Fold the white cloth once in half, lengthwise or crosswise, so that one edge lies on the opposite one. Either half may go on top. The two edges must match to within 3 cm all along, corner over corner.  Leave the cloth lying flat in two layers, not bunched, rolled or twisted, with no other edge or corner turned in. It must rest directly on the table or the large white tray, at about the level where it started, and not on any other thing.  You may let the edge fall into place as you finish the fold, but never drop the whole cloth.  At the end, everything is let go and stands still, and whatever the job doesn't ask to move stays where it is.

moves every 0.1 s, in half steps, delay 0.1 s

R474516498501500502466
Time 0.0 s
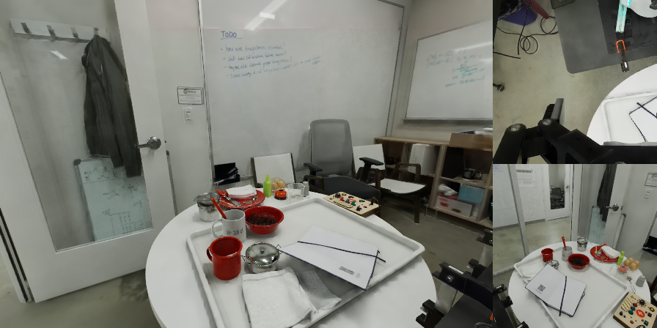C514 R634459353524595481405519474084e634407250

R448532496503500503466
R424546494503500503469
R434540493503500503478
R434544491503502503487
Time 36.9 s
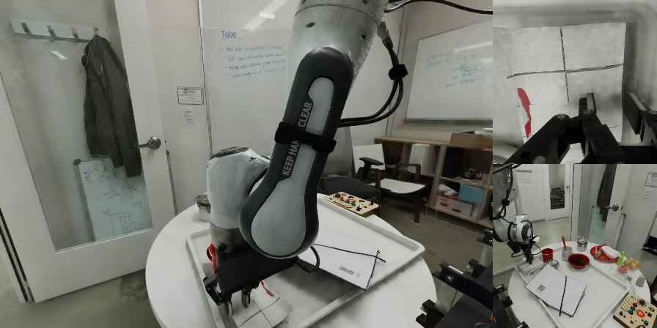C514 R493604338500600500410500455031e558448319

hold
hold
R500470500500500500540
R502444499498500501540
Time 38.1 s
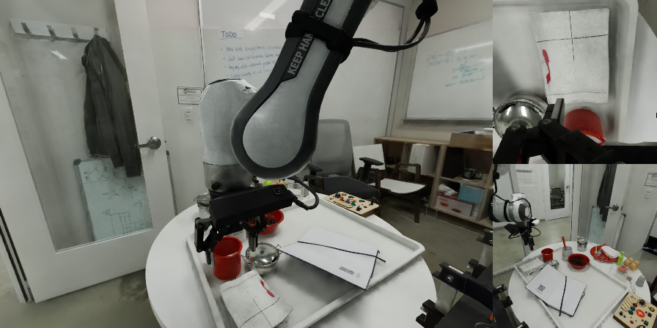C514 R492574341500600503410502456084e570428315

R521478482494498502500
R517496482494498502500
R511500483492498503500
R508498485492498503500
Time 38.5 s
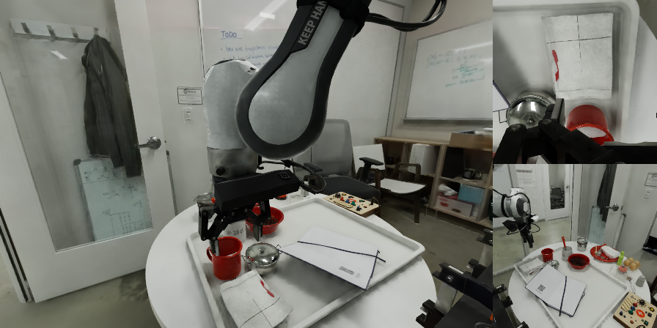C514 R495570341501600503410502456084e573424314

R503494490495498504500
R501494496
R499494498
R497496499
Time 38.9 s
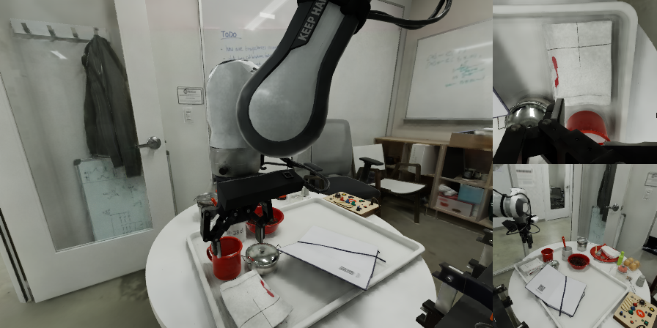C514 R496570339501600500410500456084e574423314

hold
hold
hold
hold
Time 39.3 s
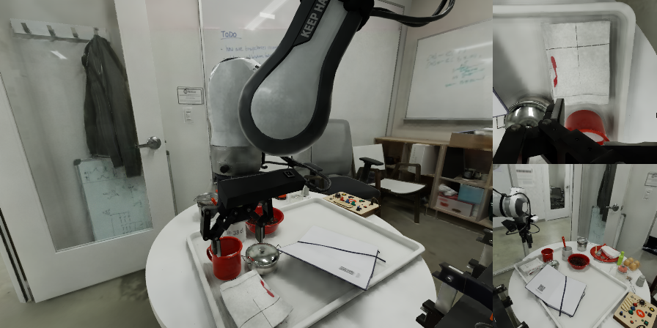C514 R495569339499600500410500455084e575423314

hold
hold
hold
hold
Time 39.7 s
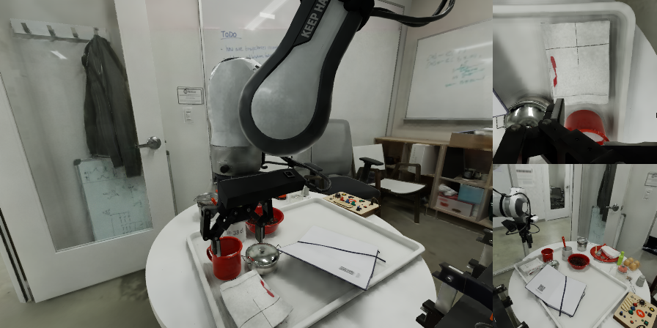C514 R495569339499600500410499455084e575423314

hold
hold
hold
hold
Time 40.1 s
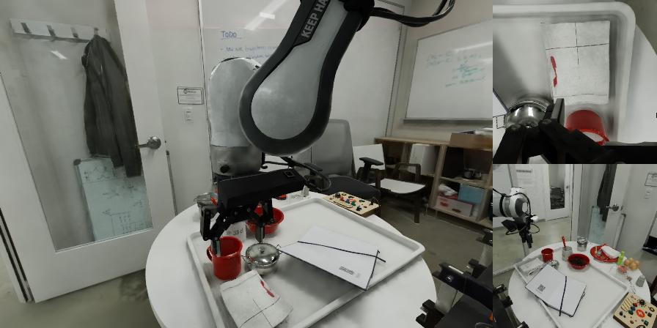C514 R495569339499600500410499455084e575423314

hold
hold
hold
hold
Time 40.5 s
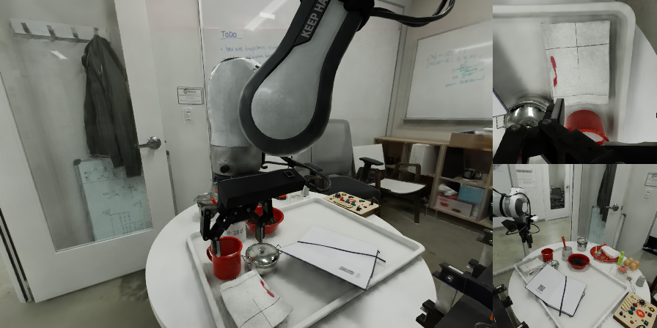C514 R495569339499600500410499455084e575423314

done
